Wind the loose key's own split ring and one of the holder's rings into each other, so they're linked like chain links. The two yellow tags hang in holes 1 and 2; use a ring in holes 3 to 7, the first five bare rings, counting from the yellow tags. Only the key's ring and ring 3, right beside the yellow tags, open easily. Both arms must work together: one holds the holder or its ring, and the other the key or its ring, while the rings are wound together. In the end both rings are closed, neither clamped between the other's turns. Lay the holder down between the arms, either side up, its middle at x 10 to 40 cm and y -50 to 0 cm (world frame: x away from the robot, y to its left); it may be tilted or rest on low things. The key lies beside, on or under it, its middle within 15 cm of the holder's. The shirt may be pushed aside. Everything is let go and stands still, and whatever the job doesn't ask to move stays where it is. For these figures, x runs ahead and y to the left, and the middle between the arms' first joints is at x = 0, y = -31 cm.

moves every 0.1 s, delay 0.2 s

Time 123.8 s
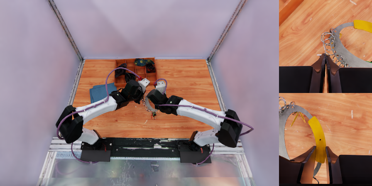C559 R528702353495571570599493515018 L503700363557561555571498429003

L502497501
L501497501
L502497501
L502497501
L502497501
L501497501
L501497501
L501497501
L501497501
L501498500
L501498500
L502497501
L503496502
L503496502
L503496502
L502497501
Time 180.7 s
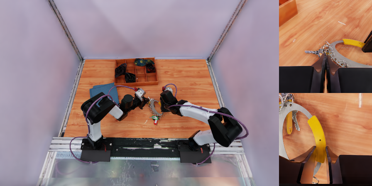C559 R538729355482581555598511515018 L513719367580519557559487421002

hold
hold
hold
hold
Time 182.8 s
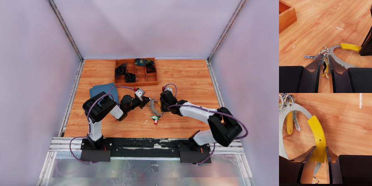C559 R538729355482581555598512515018 L514717367582513556557487419010

L498506500498499502500
L499504500
L500502500
hold
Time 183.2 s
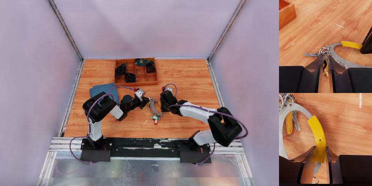C559 R538729355482581555598512515018 L514718367582515556558487419010

hold
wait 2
L500499501496501505500
L500500501491502510500
L501498501487503515500
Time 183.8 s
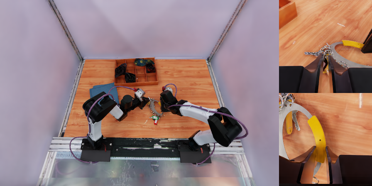C559 R538729355482581555598512515018 L513719367581517556558487420010

L504490503487504516500
L503492503486504518500
L499502499484505520500
L496508495482506522500
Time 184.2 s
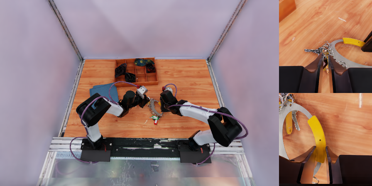C559 R538729355482581555598512515018 L514718368579531553560485421010

L495508494482506522500
L496503494482506521500
L497501494483506521500
L497505493482507521500
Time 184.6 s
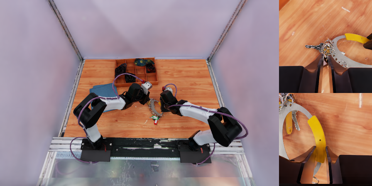C559 R538729355482581555598512515018 L515718369572553545561484422010

L496512492480507523500
L494517489479507524500
L493516488479507523500
L493512487480506522500
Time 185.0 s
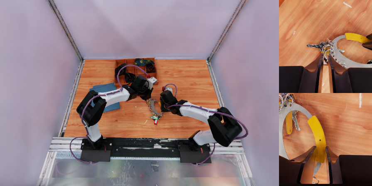C559 R538729355482581555598512515018 L516716372563570535561484422010

L492510488480506522500
L493509488480506522500
L493509487480506523500
L491508485484505518500
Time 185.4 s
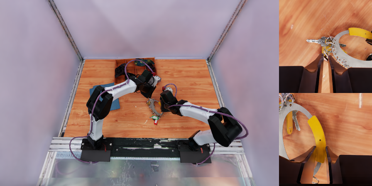C559 R538729355482581555598512515018 L517718373549584521562483423010

L489507483488505513500
L488505481492504509500
L493501487495504505500
L498499492497503503500
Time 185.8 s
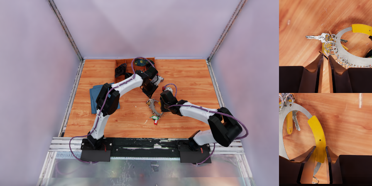C559 R538729355482581555598512515018 L516720372537593509563482424010

L500499494498503501500
L502499496
L502501497
L502501498
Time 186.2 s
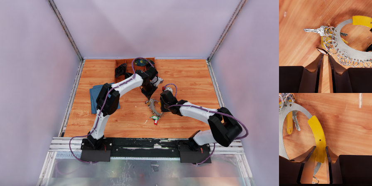C559 R538729355482581555598512515018 L515720370534594506562482424010

hold
hold
hold
hold
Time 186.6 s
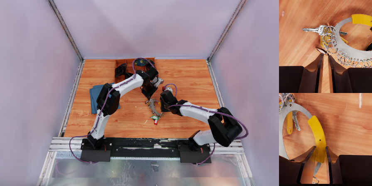C559 R538729355482581555598512515018 L515721369533594505561482423010

hold
hold
hold
L500500501501501497500
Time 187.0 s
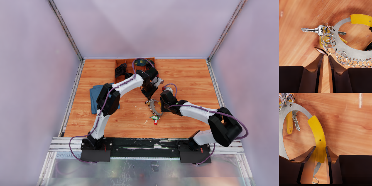C559 R538729355482581555598512515018 L515721369534594504561481423010

L500501500501502494500
L500502500502504492500
L498502499502504490500
L499495501503504488500
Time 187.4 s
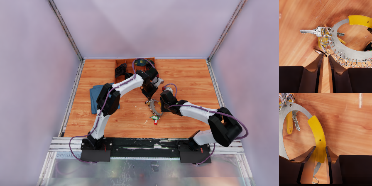C559 R538729355482581555598512515018 L516722368536593503559480422010

R498498502 L499490504504504487500
R497498503 L499489505505503489500
R498498503 L500489505505502492500
R498498503 L500489505505501494500
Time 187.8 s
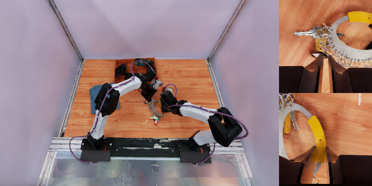C559 R538729354483582554598511515018 L515725367542591500555474420010

R498498503 L500489505504500496500
R497498503 L499489504504500496500
R497498503 L499489504503500496500
R498498502 L499489503503500496500
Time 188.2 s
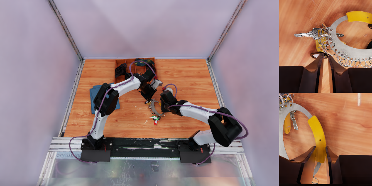C559 R538729355483582555598510515018 L515724367545590500553474419010

L500492502502500497500
R500501498 L499496501
R502502496
R502503496 L498501500
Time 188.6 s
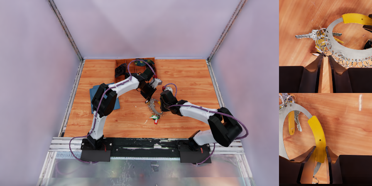C559 R537728356481580557598512515018 L515722368548588503552474418010

R502503496 L498501499
R502503496 L499501499
R502503496 L499501499
R502503496 L499501499
R502503496 L499501499
R502502497 L499501499
R502501498 L499501499
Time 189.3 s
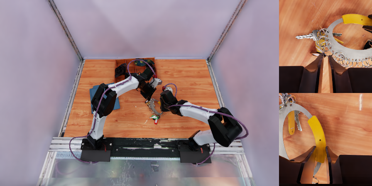C559 R537728356481580556598512515018 L515721368548587503551474418010

R501501499 L499501499
L499501499
hold
hold
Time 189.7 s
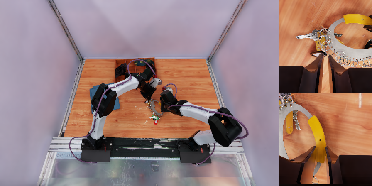C559 R538729355482581555598512515018 L515721368548587503551474418010

hold
hold
hold
hold
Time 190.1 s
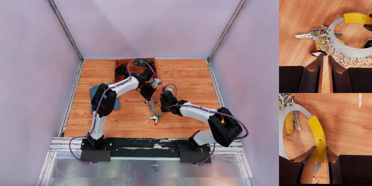C559 R538729355482581555598512515018 L515721368548588502552474418010

L501501501
L502502502
L503503503
L503504503
L503504503
L503503503
L503503503
L503503503
L503503503
L503504503
L502505502
L501504501
L500502501
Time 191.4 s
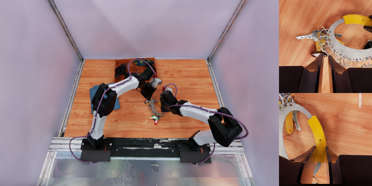C559 R538729355482581555598512515018 L516722369548588503551474418010

hold
hold
hold
L501499501501499500490
L501499501501499500490
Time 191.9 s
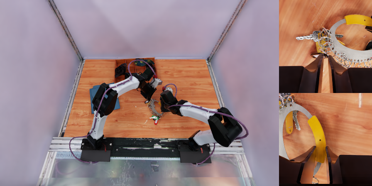C559 R538729355482581555598512515018 L516723369548588502552474418010

L500499501501499500495
L500499502
L500499502
hold
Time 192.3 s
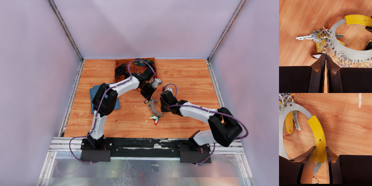C559 R538729355482581555598512515018 L516723369548588502552474419004

hold
hold
hold
hold
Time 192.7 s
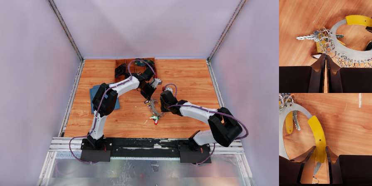C559 R538729355482581555598512515018 L516723369547588503552474419004

hold
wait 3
R500499501 L499498499503500494497
R500499501499500502490 L499496498507499487497
R499498500 L498495497511498482497
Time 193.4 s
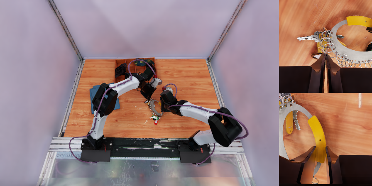C559 R538729355482581555598511515018 L516723369548588503553475419004

R497497501499500503490 L500491498512497478497
R497496501499500503490 L505487503513497475497
R498496501499500504490 L508484506514498473497
R498495501499500504490 L509483506514498473497
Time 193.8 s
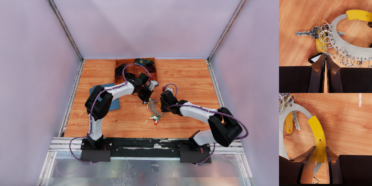C559 R538729355481582555598512515018 L513724366557581512552476418004

R498495501499500504490 L509481506515498472497
R498495500 L509481507512499478497
R498494500 L509481507508500484497
R498494500 L509482507505501490497
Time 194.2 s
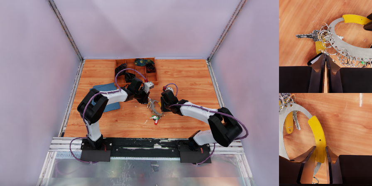C559 R538729355480582554598514515018 L512724366572566523550475417004

R498495500 L507485504503502493497
R497496499 L505489500502502495497
R498497499 L504491499501502496497
R498498499 L503492498501502496497
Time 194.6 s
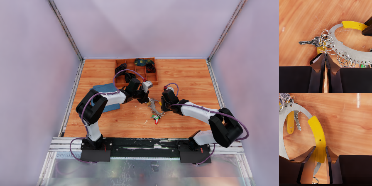C559 R539728356480582554598515513018 L514722368576559527549475416004

L501494498
L500497497
L500499497
L501500497
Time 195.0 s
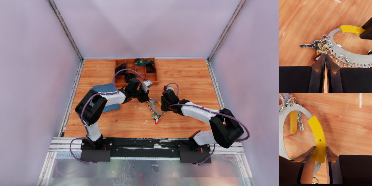C559 R538728355478581554597517514018 L514720368578556527547475415004

R502502500 L501500497
R501502500 L501500498
L501501498
hold
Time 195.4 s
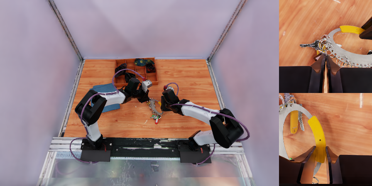C559 R538727355478581554597517514018 L514720368579556527547475415004

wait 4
R500501500499500500490 L500499499502499494497
R500500500498500502490 L499498499505498489497
R500500500498500503490 L499496499508497484497
R499498502498500505490 L502492501510496481497
R497496503499500506490 L504488505512496478497
R497496504499500506490 L505485507513495477497
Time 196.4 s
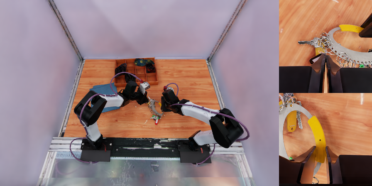C559 R538728354477583552597517515018 L513721366582548529546473415004

R497495504499500507490 L506485509514496476497
R497495503499500507490 L507487509514496476497
R497495502498500507490 L507487508514496476497
R496495502498500508490 L506486507514495475497
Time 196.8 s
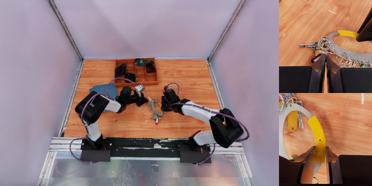C559 R538728354475583550597520514018 L512720366588529537545472415004

R496495502499500507490 L504485507511496481497
R496495503500500506490 L503485507509497486497
R495495502501500505490 L502485506506497492497
R496495503501500504490 L502489505505497494497
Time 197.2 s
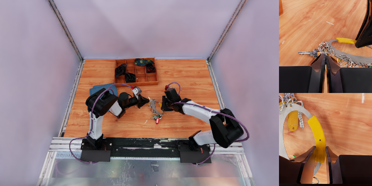C559 R538728354473583548596524513018 L513720367591510541542472414004

R497496502501500503490 L503492504504498495497
R498496502 L504492504504498496497
R498497502 L504492504504498496497
R498497501 L504492504504499497497
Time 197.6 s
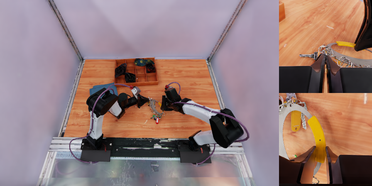C559 R537728354471583548596526513018 L513718367591506542542472414004

R498497501 L503493504504499497497
R498497501 L503493503503499498497
R498498501 L503493503503499498497
R498498501 L502494503503500499497
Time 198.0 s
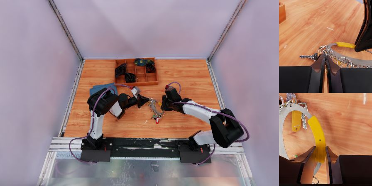C559 R538727355471583548596526512018 L513718367590505543542472414004

R498499500 L502494502
L501496501
R498500500 L501496501
R498500500 L501497500
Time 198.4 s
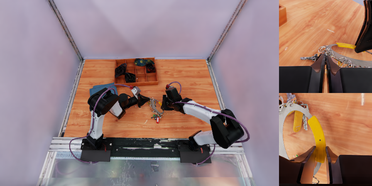C559 R538727355471582549596527512018 L513717368590503544543472414004

R498500500 L501497500
R498500500 L500497500
L501497500
L500497500
L500497500
L500497500
L500497500
L500497500
L501498499
L501498499
L501498499
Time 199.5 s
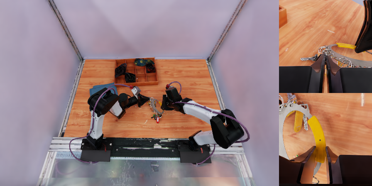C559 R538727355471582550596527512018 L513717368590503544543473414004

L501498499500500499514
L501498498500500499505
L501498498
L501499498
R501502498
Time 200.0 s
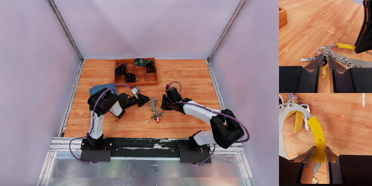C559 R538727356470581550595528512018 L513717368590502543542474413009

R501502498
R500501498
R500501498
R500502498
R500501498
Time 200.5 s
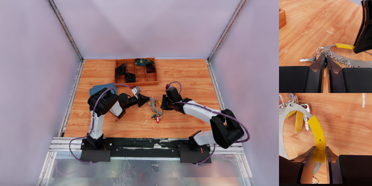C559 R538727356470581550595528512018 L514716368590502543542474413006

R500501498
R500501498
R500501498
R500501498
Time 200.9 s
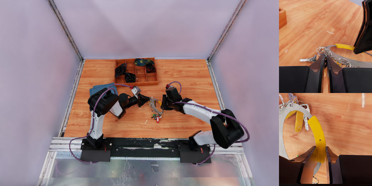C559 R538727356470581550595528512018 L514716368590502544543473413005

R500501498
R500501498
R500501498
R500501498
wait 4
L498499500501500500507
L496499499501500500507
L494499498501500500506
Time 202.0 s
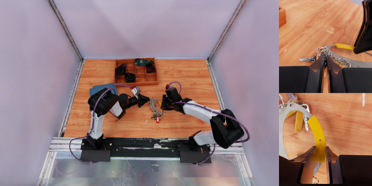C559 R538727355471582550595527512018 L514717368590503544543473414006

L493497498
R500499503 L494496499498501506500
R501499503 L496494501495502513500
R502499504 L497495503491503519500
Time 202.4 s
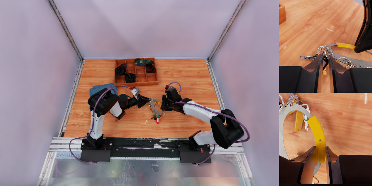C559 R537727354470582548595528513018 L513718367590504544543472414012

R505501503 L496510505484502527500
R509502504501503497490 L493536504476501535500
R509502504501503497490 L489557501470500542500
R509502503501503497490 L487561497467500545500
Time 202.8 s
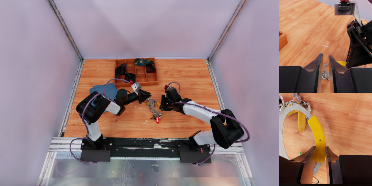C559 R535726354466581548594531515018 L515701368591499540539480410012

R508502503500503497490 L485552496468500546500
R506502502500502497490 L484543496470500547500
R505502501 L481540494470500549500
R504502500 L478541492469500551500
